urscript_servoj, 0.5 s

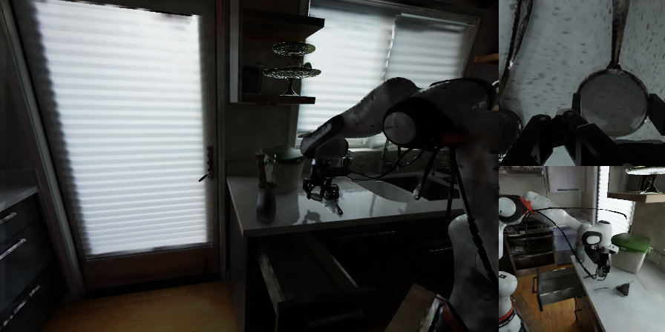R joints 36 22 -59 -114 24 125 -12, 572 -185 55, 3 0 -100, 38 92 1, 66. Camera 57 620 475, 76 -58 -29, -60 -80 3
servoj([0.6329, 0.3785, -1.0240, -1.9828, 0.4153, 2.1880, -0.2036])
rq_move(62)

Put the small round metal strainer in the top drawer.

servoj([0.6650, 0.3493, -1.0541, -1.9752, 0.3656, 2.1408, -0.1479])
rq_move(179)
